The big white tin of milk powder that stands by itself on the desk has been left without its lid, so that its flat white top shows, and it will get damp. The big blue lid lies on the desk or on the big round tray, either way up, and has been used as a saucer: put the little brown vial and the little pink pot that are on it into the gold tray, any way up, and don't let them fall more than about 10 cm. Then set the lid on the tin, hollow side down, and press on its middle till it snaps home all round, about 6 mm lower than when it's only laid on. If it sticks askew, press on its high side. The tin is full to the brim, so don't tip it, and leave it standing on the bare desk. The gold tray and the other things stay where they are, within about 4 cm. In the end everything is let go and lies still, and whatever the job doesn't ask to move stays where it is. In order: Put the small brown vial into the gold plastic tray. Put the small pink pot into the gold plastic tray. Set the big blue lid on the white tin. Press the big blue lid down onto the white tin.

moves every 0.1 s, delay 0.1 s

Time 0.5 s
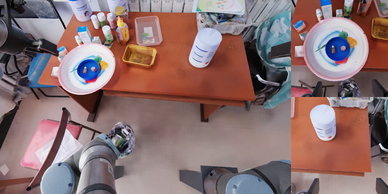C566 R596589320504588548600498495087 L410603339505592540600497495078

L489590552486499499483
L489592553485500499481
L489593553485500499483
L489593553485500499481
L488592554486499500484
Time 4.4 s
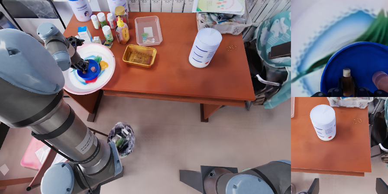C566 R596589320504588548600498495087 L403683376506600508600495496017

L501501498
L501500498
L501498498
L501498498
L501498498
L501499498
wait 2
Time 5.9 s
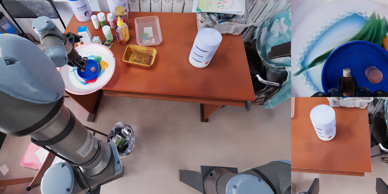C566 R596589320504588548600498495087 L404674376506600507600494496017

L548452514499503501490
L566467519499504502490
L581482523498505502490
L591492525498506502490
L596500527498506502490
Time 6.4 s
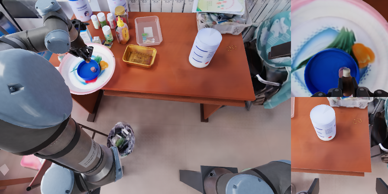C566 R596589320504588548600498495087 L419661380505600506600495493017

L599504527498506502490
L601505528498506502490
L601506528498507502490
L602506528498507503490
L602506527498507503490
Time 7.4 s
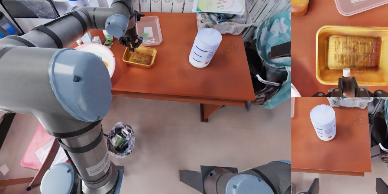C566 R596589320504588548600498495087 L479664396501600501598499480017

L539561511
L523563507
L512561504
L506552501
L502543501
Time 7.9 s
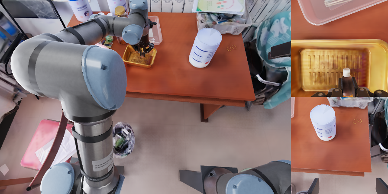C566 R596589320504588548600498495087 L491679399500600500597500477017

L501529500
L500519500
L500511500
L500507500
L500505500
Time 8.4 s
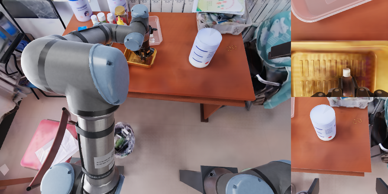C566 R596589320504588548600498495087 L491687399500600500597500477017

L500503500
L500502500
hold
hold
hold
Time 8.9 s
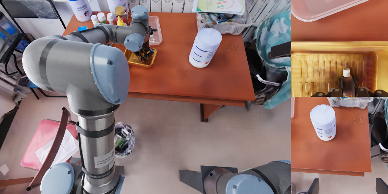C566 R596589320504588548600498495087 L491688399500600500597500477017

hold
L500499500500500500514
L500498500500500500513
L500486500500500500513
L500473500500500500513
L499451501500501500511
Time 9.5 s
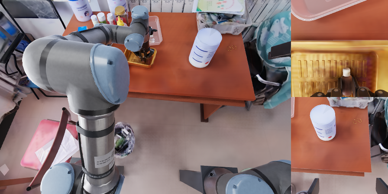C566 R596589320504588548600498495087 L491688399500600500597500477025

L497432501
L484429497500509500500
L471431492500516500500
L447446485500528500500
L428460479501538500500
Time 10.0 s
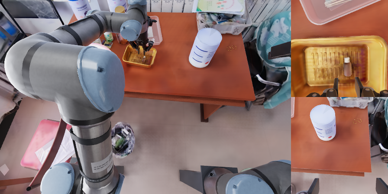C566 R596589320504588548600498495087 L488671398500600499596500471030

L413475474500546500505
L404485471501551500505
L399490469501554500507
L396493468501555500507
L395495468500556500506
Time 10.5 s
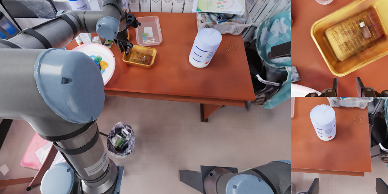C566 R596589320504588548600498495087 L463663390500600500572500431034

L395495467500556500500
L398496468500555500505
L402496469500553500500
L417497474501544500500
L432497479501536500500
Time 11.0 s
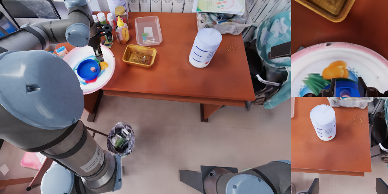C566 R596589320504588548600498495087 L432662381500600499523499403040

L454498486501525500500
L472498491500515500500
L485498495500508500500
L492499498500504500500
L496499499
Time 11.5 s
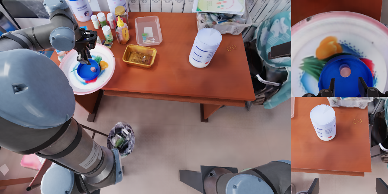C566 R596589320504588548600498495087 L418662377500600500497500400041

L498499499
hold
hold
hold
L499510500
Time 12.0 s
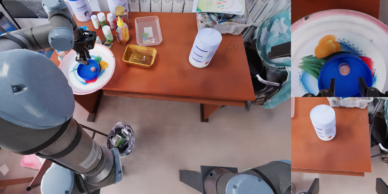C566 R596589320504588548600498495087 L417662377500600500496500400041

L498521500
L497538501
L497552500
L498552500
L499548500
L500541500
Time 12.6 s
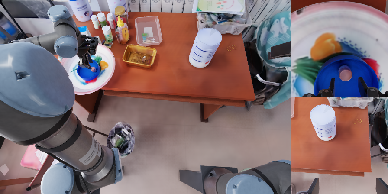C566 R596589320504588548600498495087 L417672377500600500496500400041

L500534500
L500524500500500500460
L500514500500500500460
L500504500500500500460
L500496500
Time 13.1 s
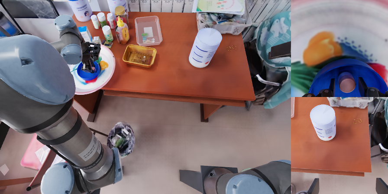C566 R596589320504588548600498495087 L416680377500600500496500400036

L500495500500500500470
L500495500500500500474
L500496501500500500474
L500497502500500500474
L500498502
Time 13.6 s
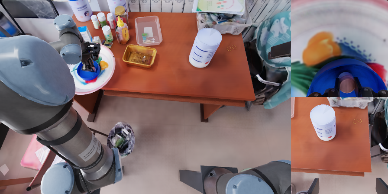C566 R596589320504588548600498495087 L416680376500600500496500400026

hold
hold
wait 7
L500490499
L500478499
L501457500
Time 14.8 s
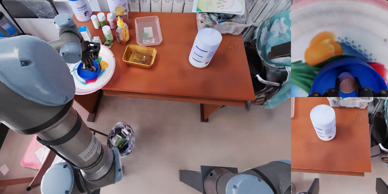C566 R596589320504588548600498495087 L416679377500600500496500400026

L502439501
L513436506501496500490
L524438510501494500490
L545454519501489500490
L563470526500485500490
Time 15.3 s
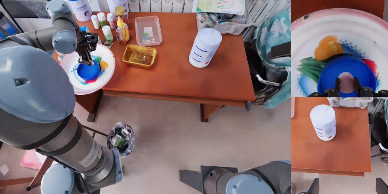C566 R596589320504588548600498495087 L419664378500600500498500400026

L577485532500481500490
L587497536500479500490
L592505538500477500490
L594508539500477500490
L596511539500476500490
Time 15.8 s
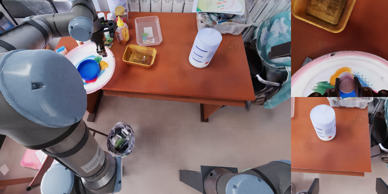C566 R596589320504588548600498495087 L442659387500600500518500402026

L598513540500476500490
L591521536500478500490
L583529533500480500490
L562543524500485500490
L543555517500490500490
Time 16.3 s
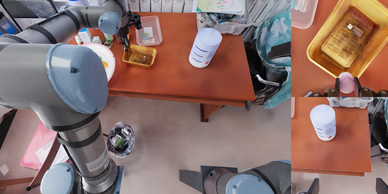C566 R596589320504588548600498495087 L469664399500600500540500408026

L526557511500494500490
L514556506500497500490
L507547503
L503540500
L501527500
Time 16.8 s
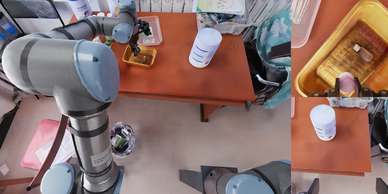C566 R596589320504588548600498495087 L478680402500600500546500411026

L500517499
L500510499
L500505499
L500503499
hold
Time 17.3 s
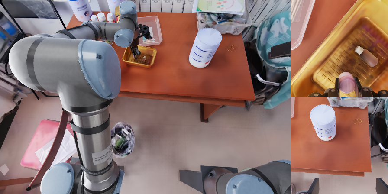C566 R596589320504588548600498495087 L478685402500600500547500411026

hold
hold
hold
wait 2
L500499500500500500514
L500499500500500500513
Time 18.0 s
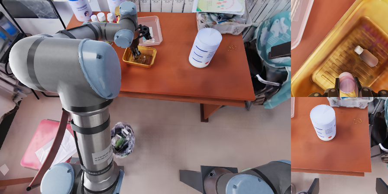C566 R596589320504588548600498495087 L478686402500600500547500411026

L500487500500500500513
L500475500500500500513
L498455501500500500512
L496438502
L482435499501502500500
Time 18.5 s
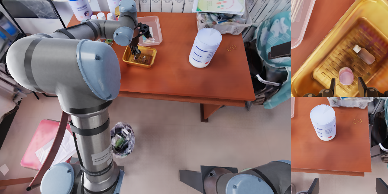C566 R596589320504588548600498495087 L478681402500600499547499411039

L468437497502503499500
L445451493503505499500
L427464489503507498500
L413478486503509498494
L404486484503510498494
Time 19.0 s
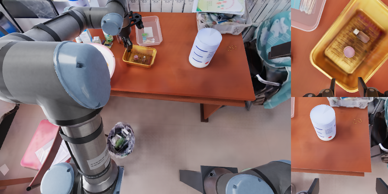C566 R596589320504588548600498495087 L466665400501600501543500410039

L400491484504510498492
L398493483504511498490
L397494483504511498493
L397495483504511498500
L400495484504510498495
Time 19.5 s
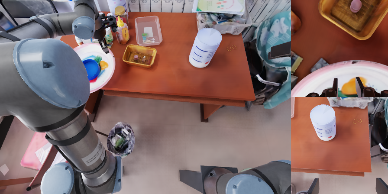C566 R596589320504588548600498495087 L437663396503600504533502406031

L405496484503510498500
L420496487503508499500
L435496489502507499500
L456497493502504499500
L473497496
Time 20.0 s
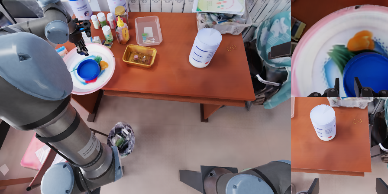C566 R596589320504588548600498495087 L410662391506600506524505403027

L485498498
L492498499
L496498500
L498498500
hold
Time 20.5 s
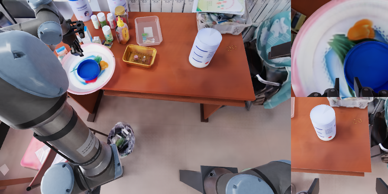C566 R596589320504588548600498495087 L405662391506600507523505403027

hold
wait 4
L502510501
L502520501
L503535502
L503548503
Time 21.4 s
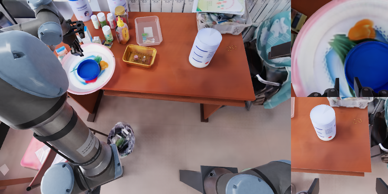C566 R596589320504588548600498495087 L405663391506600508523506403027

L503549503
L502547503
L502541502
L501536502
L501525501499500500473
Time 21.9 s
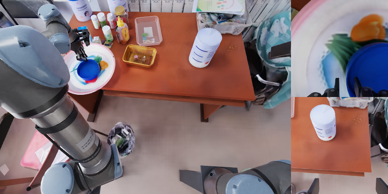C566 R596589320504588548600498495087 L406676392506600508523506403027

L500516500499500500473
L500506499499500500473
L500499499
L500498499499500500484
L500498499500500500495
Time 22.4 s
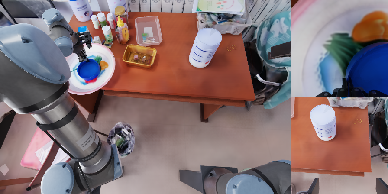C566 R596589320504588548600498495087 L406680392506600507523505403005

L500498500
L499498501
hold
hold
hold
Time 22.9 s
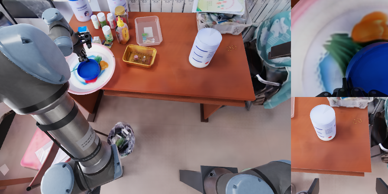C566 R596589320504588548600498495087 L406679392506600507523506403004

hold
R498501503502500501500 L499488500
R495502506503500501500 L500476500
R492504511506500502500 L500454500
R489505514507500503500 L501434501
R485507519510500504500 L510425502500501498496
R483508522512500505500 L520421503500501496496
R479509526514500505494 L540428507501501491496
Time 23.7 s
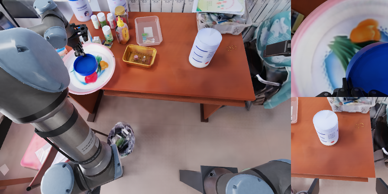C566 R594590324502585553600500495087 L407666392507600507523505403004

R477510530516500506494 L558436509502501487496
R474511532517500507492 L575447512503501483496
R473512534518499507490 L588456514503501480496
R472512535519499507495 L595462515503502478496
R472513535519499507495 L600465516503502477496
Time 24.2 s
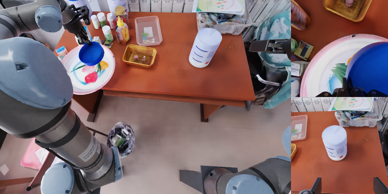C566 R587593333497575566600507496080 L424648395521597509522504403004

R472513535519500507495 L602466517504502477496
R472513535519500508500 L603467517504502477496
R472513535519500508495 L603468517504502476496
R472513535519500508495 L603469516503502476496
R472513535519500508495 L603469517503502476496
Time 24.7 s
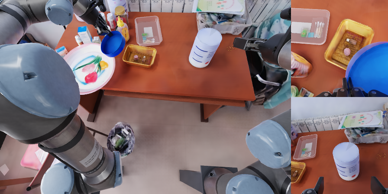C566 R578597344492560580599516499074 L455637400543589512521503402004

R472513535519500507495 L603469517503502476496
R472513535519500507495 L603469517503502476496
R472513535519499507495 L603469516503502477496
R472513534519499507495 L603469516503502477496
R472513534519499508495 L603469516503502477496
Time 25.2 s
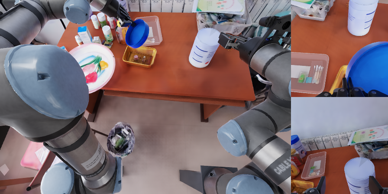C566 R570600355487541590597523503069 L486628405564575514520502402004

R472513534519500507495 L603469516503502476496
R472513534519500507495 L603468516503502476496
R473513533519500507495 L603468516503502476496
R474513532518500507495 L603469515503502476496
R477511529517500506500 L599470514503502477496
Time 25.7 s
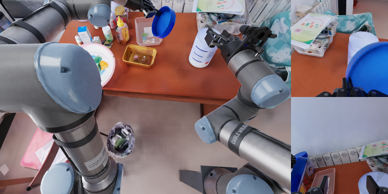C566 R561604366485522596595529509063 L516618410581557516519501402004

R479510527515500506500 L595472513503502478496
R482509523513500505500 L579477511503502482496
R484508520511499504500 L565481508502502485496
R487506516509499503500 L544488505501501490496
R489505512507499503500 L528494503500501494496
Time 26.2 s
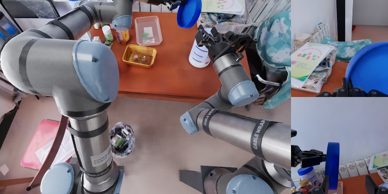C566 R555607373484506598593533514060 L542610414591538516517500402004

R492503508505500502500 L515498502500501497496
R495502505503500501500 L508500501
R497501503 L504501501
R499501502 L503501500
L502501500
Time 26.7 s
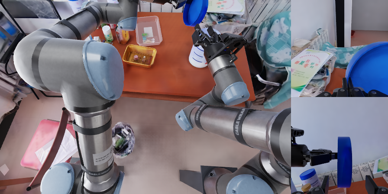C566 R553608376483501599593534516060 L547608415593534516517500401004

hold
hold
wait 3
R499499508500500500490
R498499516500500501490
R497499523500500501486
